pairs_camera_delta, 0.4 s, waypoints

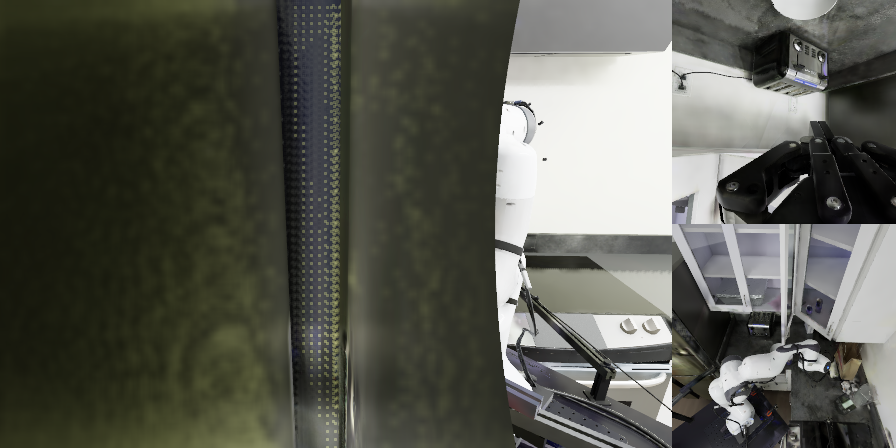R -22 -60 1242, -75 61 -25, 53 32 -79, 4. Camera 785, 0 -94 -34

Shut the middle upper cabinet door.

position x=-4 y=-47 z=-64 rotation rx=-1.5 ry=-0.5 rz=-1.7 grip=-2
